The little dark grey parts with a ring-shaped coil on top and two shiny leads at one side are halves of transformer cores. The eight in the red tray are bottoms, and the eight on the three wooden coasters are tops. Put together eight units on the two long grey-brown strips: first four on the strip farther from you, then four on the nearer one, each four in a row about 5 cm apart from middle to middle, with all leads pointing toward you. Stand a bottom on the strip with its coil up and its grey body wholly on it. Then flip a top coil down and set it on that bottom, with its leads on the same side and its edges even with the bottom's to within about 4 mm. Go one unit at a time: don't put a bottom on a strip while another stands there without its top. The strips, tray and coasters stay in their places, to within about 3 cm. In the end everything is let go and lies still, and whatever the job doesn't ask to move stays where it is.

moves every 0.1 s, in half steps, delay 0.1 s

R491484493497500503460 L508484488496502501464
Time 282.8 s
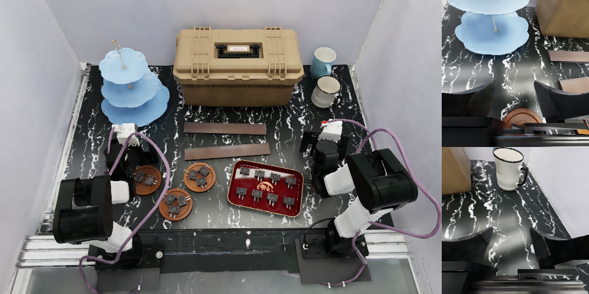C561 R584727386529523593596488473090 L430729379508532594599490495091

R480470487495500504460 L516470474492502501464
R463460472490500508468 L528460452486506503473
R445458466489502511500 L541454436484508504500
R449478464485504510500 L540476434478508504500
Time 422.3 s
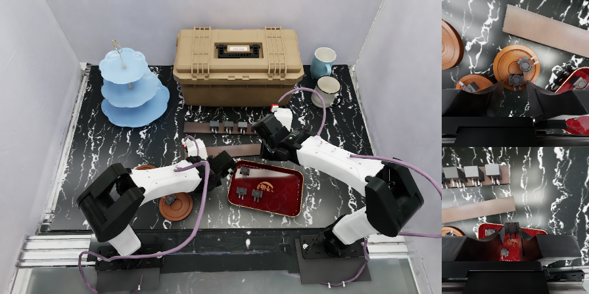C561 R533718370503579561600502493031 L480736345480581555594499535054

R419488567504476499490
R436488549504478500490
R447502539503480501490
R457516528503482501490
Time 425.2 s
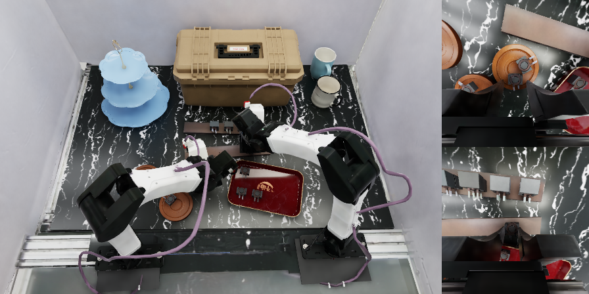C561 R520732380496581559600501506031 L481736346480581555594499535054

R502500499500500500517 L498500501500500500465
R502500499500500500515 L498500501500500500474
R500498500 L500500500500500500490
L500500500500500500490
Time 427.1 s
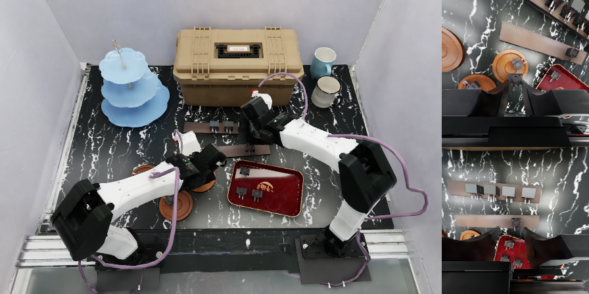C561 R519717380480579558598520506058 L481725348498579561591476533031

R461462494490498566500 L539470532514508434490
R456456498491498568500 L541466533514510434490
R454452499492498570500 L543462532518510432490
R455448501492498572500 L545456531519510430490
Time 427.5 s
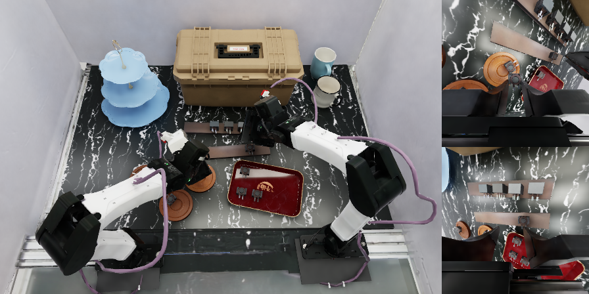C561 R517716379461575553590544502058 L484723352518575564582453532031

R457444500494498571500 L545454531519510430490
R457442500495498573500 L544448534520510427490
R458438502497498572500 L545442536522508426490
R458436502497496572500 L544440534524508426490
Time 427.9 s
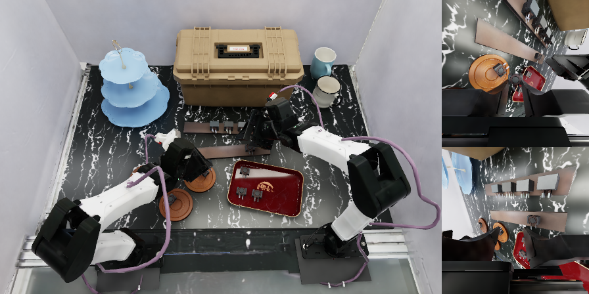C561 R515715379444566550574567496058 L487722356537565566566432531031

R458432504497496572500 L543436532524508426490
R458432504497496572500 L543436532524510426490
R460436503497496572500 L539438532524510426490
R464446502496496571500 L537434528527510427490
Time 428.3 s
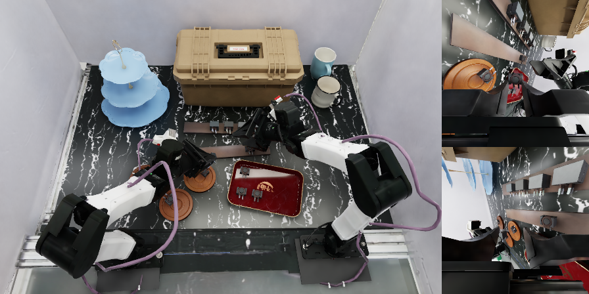C561 R512710379428549550552585492058 L492720360552549570544414528031

R468452502494496571500 L535428527528508426490
R473450502496496571500 L531420524530508425490
R475444503498496570500 L526414522532508425490
R476440499501494562500 L517416515531508433490
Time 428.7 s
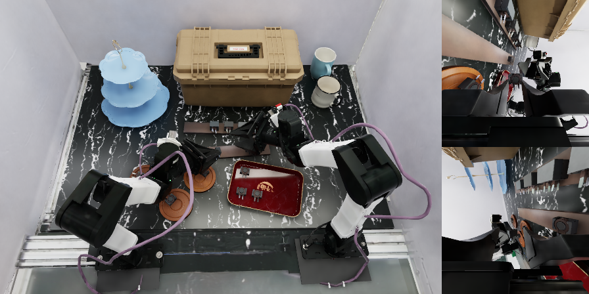C561 R509711379419531549527595484058 L496719365563531571518405525031

R479440496505494554500 L511416506531508442490
R478442489507494538500 L505418496530508458490
R481448484509494527500 L501424491527506470490
R478458478509494516500 L497440486522506480490
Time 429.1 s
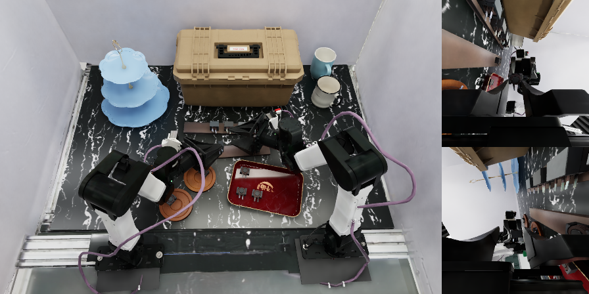C561 R508707380415516550509598483058 L499714368567514573499402519031

R480468476506494510500 L495454487516506487490
R480476476506494509500 L496466484513506490490
R479478480505494507500 L494472485511506491490
R483476483505494507500 L495472487512504493490
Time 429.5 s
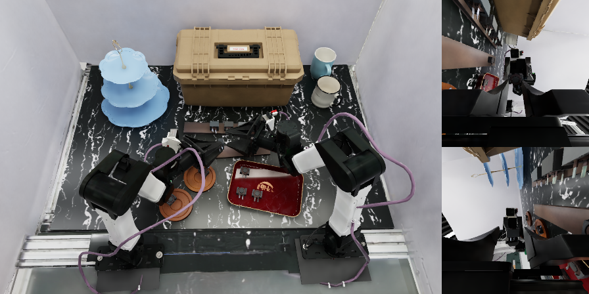C561 R504706376413514547507598483058 L498711367568510572496402517031

R483476485505494507500 L497474493510504494490
R486476486505496507500 L500478496509502496490
R484476487507496506500 L501484497506500498490
R487476488507496506500 L500490500
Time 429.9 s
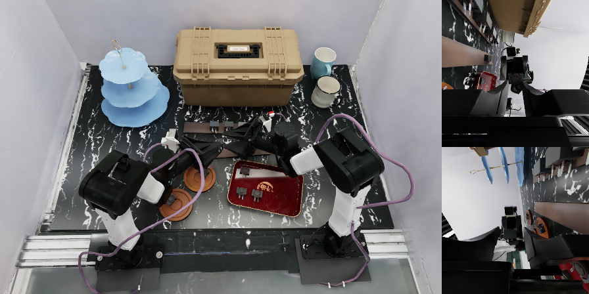C561 R502706374412514546507598483058 L498709366570505572494401513031

R487476488507496506500 L500494500
R487476490507496506500
R489478489507496506500
R491476493505496507500 L501504502
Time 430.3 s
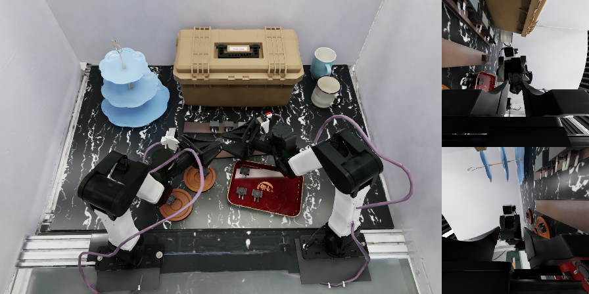C561 R501706373412514545507598483058 L498707366570504572493401512031

R494478496505498507500 L501506502
R497478497505498507500 L501506502
R497478497507498506500 L501506502
R497478497506498504500 L500506500
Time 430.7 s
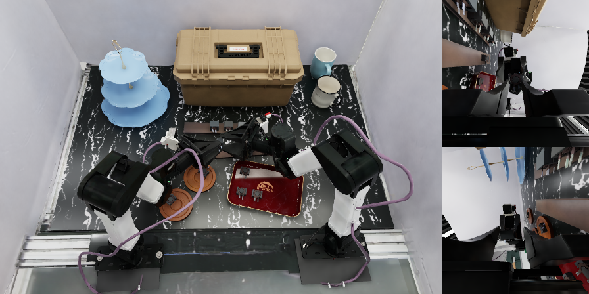C561 R500705373411513545506598484058 L498707366570504572493401512031

R497482497504498505500 L499506503
R497484497 L499504503
R499484498 L498504501
R499488498 L500504500
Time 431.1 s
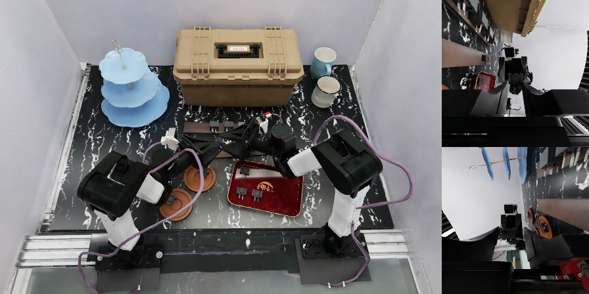C561 R500704373411512544505599484058 L498708366569504572493401512031

R499490498
R499492498
R499494498
hold
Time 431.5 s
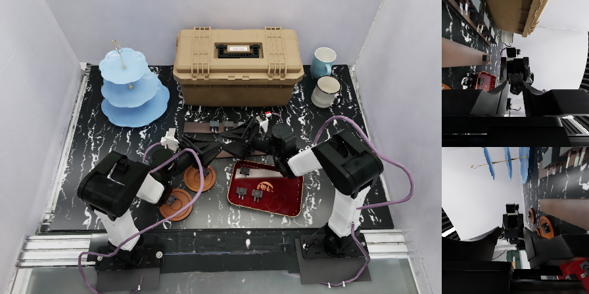C561 R500703373411511545505599485058 L498708366569505572494401513031

hold
hold
hold
R500500500500500500462
R500502500500500500462
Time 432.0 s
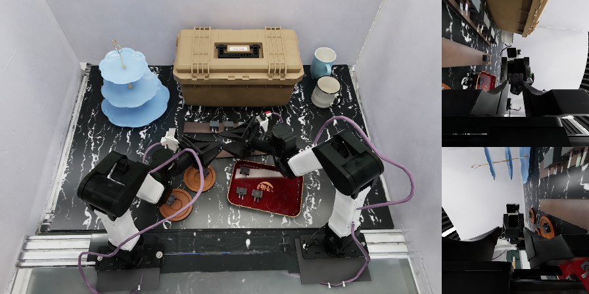C561 R500703373411511545504599485049 L498708366569505572494401513031

R500502500500500500471
R500500500500500500490
R500500500500500500490
R500500500500500500490
L500500500502502499519
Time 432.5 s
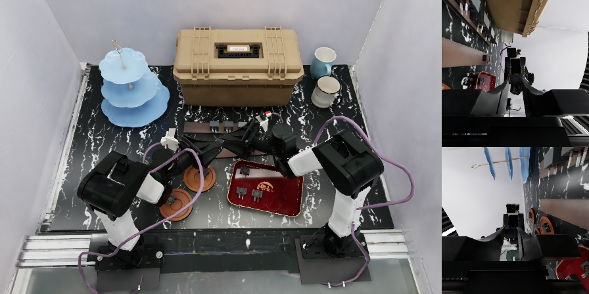C561 R500703373411511545504599485031 L498708366569505572494401513031

L500500500502502499519
L500500500502502499516
hold
hold
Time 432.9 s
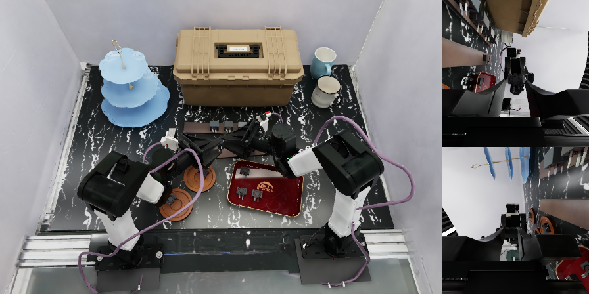C561 R500703373411511545504599485031 L498708366569504572494401512048

hold
hold
L497506497
L493506492
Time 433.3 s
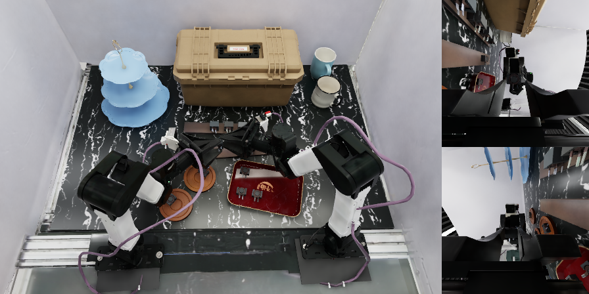C561 R500703373411511545504599485031 L498707366569503572493401511048

R506502504 L486504486
R510502509 L482504481
R517502517 L479500480493498503500
R524502523 L478494478489496504500
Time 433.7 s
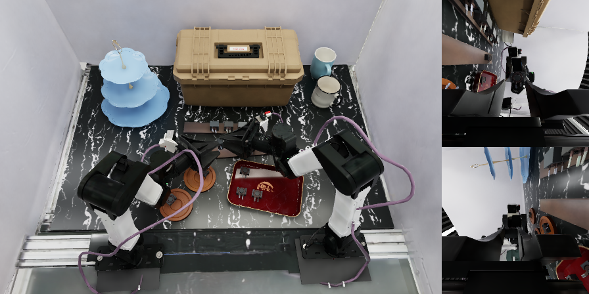C561 R500703372411511544504599485031 L496710364569506572494401514048

R527502524501500493490 L475492476478492511500
R527502524505500485490 L469506471466488518500
R525506520507498469490 L462530470452482526506
R524504516511496457490 L457554468442480534506
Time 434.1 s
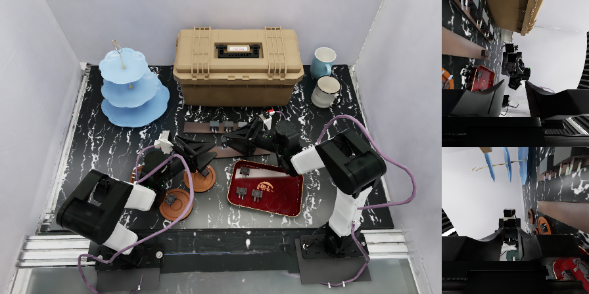C561 R503703375412514544508599486031 L493702360568509573495402517049

R528510515511496448490 L452576467437478541505
R530526511510498440490 L452584466434478544500
R535548507506500435490 L452574467439478546500
R542560507503502432490 L453566463442480549500
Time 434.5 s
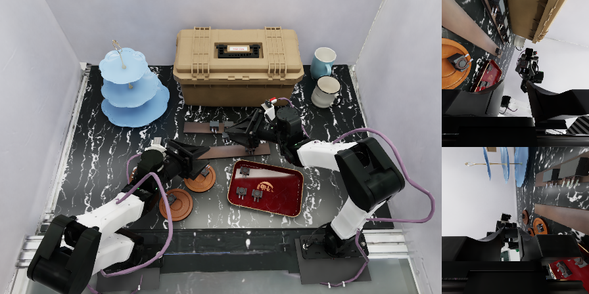C561 R504699376414527544528596496031 L487707356557535574507408539054

R545560510502502430490 L451562457445482552500
R548554511504502429490 L450560451448484553500
R548548507507502431490 L448556445451484556500
R548546502507500431490 L443550445456486557500
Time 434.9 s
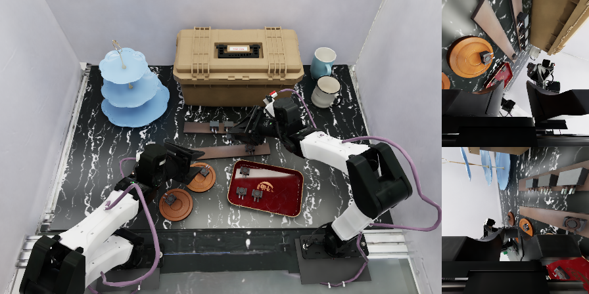C561 R508703378425547547553585498031 L482712352543560568521421557054

R546546497507500431490 L442544446461486559500
R545544499507500432490 L438540447464488560500
R548542500509500432490 L437540446466490561500
R550544501508500430490 L435540444467490563500
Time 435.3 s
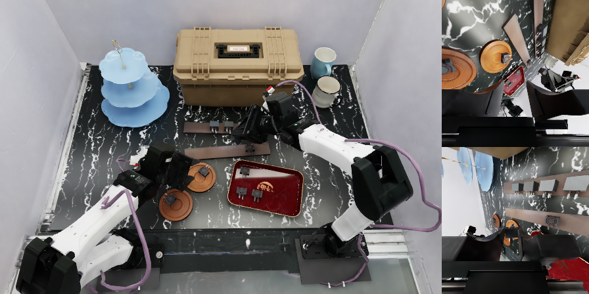C561 R510706378440563549573568503031 L477715346525577559534436569054

R553544503508500430490 L433540445470492564500
R553546504507500431490 L431534446472494565500
R555554504506502429490 L429530447477494565500
R557558503503502428490 L427526447479496567500
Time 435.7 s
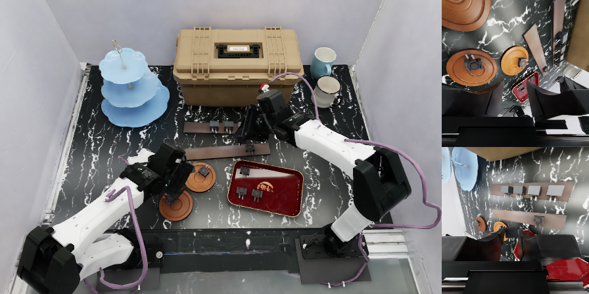C561 R513708379457572554588547508031 L471720340504587550548455575054

R555554504504502425490 L425522448481496566500
R554546506505502427490 L424518451484496567500
R552544505506502435490 L425514457487498565500
R549546504503502443490 L428510460490500566500
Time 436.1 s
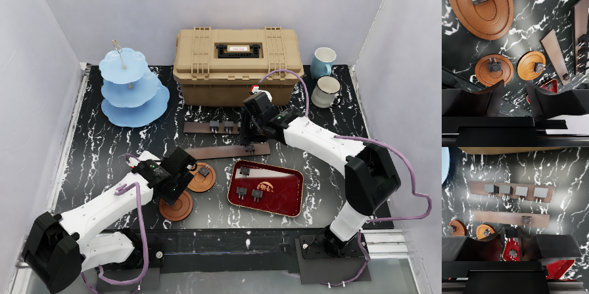C561 R515713379477579557597522510031 L465724334483589543559474576054

R546540501500504457490 L439500471495498552500
R538540502500504468490 L446500479496498545500
R531538503499502477490 L450498483500498537500
R526534500499502481490 L456498487500498532500
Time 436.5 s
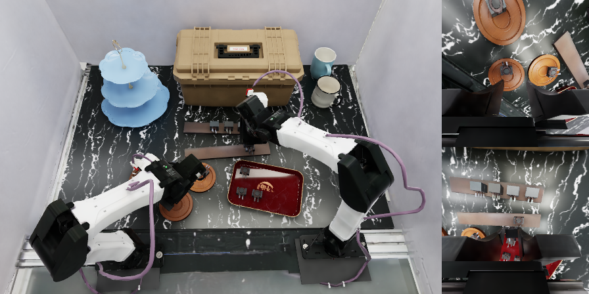C561 R517716379486580559599510509031 L461727331470586541564486576054

R523540499497502482490 L462500487500498528500
R523544497495502483490 L465504488501496523500
R523546497495502483490 L466508490499496520500
R522544496495500483490 L465506488499496520500
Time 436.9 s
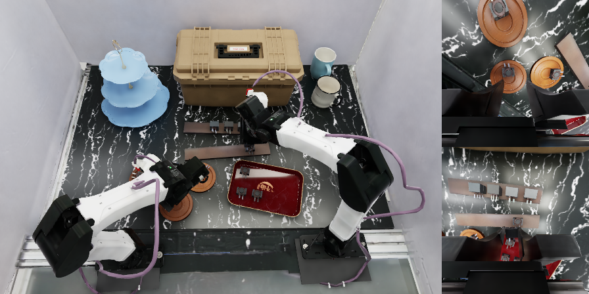C561 R517717380487579559599510509031 L461728331467585541564488576054

R522540496496500484490 L465512488499498520500
R520536496496500484490 L464516486499498520500
R520534496496500484490 L465514488499498518500
R520532496496502484490 L467508487499498518500
